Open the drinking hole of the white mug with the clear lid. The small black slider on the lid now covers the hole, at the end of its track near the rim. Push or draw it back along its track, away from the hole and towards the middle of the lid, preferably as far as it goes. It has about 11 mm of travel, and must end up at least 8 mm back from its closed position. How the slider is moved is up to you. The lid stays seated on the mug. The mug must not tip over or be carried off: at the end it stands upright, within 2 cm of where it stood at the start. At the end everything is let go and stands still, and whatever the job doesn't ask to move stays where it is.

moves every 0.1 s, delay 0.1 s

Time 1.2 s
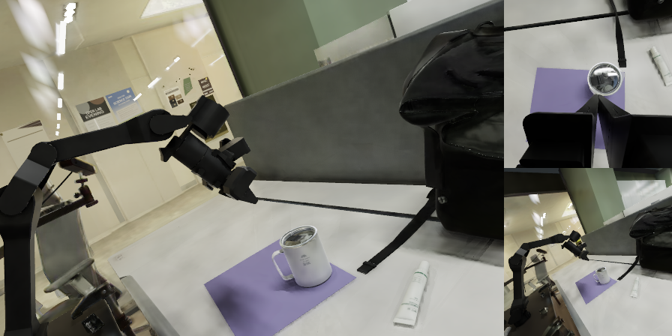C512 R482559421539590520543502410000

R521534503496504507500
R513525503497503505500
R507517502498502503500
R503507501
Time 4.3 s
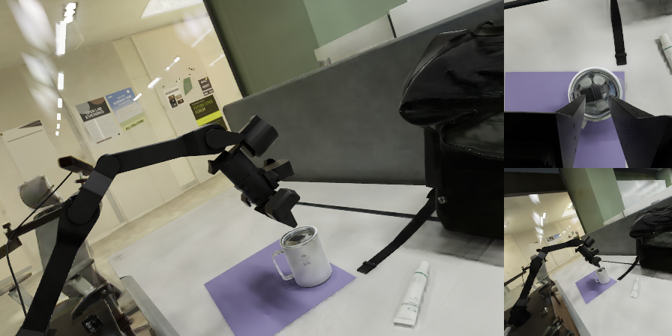C512 R491570420532594513538500408039

R483467493501500499540
R484473494500499500528
R491487497500499501513
R497496500
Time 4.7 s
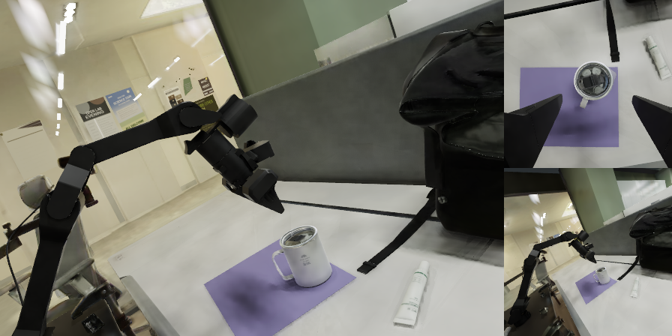C512 R485559417532594514538500408085

hold
hold
hold
hold
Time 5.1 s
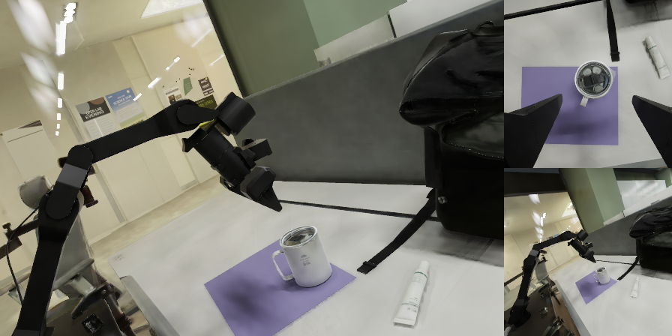C512 R485559417532594514538501408085

hold
hold
hold
hold
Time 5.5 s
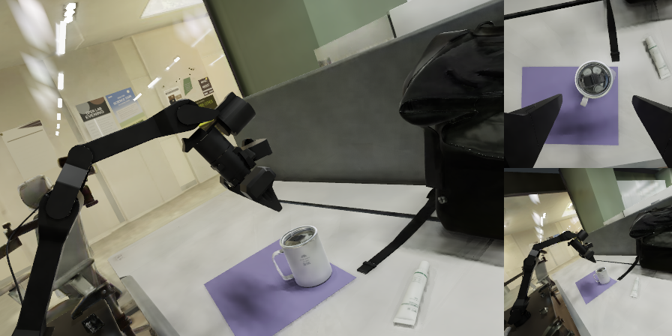C512 R485559418532594514539501408085

hold
hold
hold
hold
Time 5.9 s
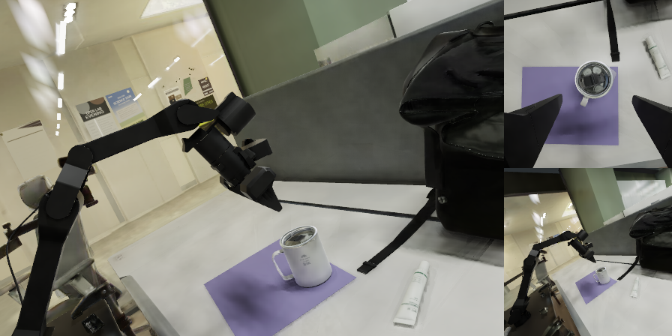C512 R486559418532594514539501408085

hold
hold
hold
hold
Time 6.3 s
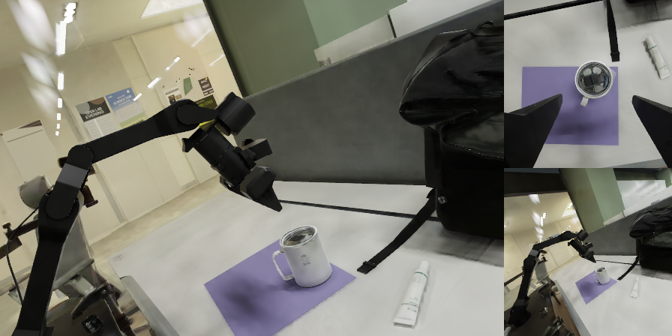C512 R486559418532594514539501408085

done
